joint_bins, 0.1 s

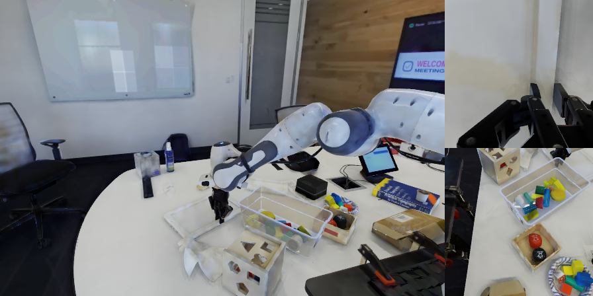R joints 21 83 14 -52 -19 133 -78, 655 366 22, 1 0 -100, -92 -39 -1, 23. Camera -151 621 662, 89 -29 -35, -30 -95 1

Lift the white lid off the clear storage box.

128 128 128 127 128 128 128 0
